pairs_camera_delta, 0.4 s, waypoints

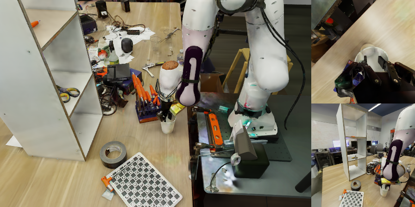R 59 85 1138, 1 72 70, -72 49 -50, 35. Camera 943, 0 -72 -70

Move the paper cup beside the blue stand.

position x=+2 y=-2 z=-3 rotation rx=+0.0 ry=-0.1 rz=-0.1 grip=+1
